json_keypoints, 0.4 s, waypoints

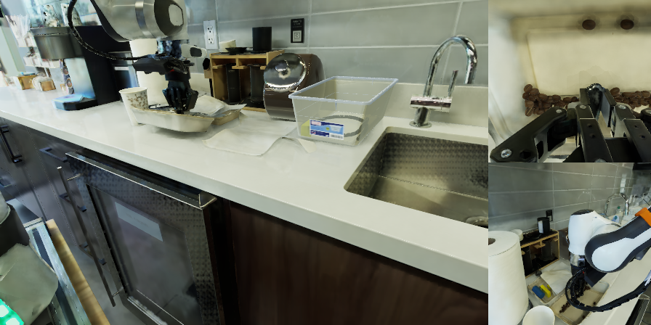R 493 271 40, -4 -1 -100, -16 99 -1, 18. Camera 80 -450 264, 61 67 -43, 72 -69 -6
{"arm": {"points": [498.0, 273.1, 159.5, 496.0, 252.6, 39.8, 490.1, 290.2, 39.5]}}

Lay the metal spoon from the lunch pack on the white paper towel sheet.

{"arm": {"points": [445.2, 266.5, 246.8, 397.8, 248.3, 137.6, 394.5, 268.3, 137.6]}}
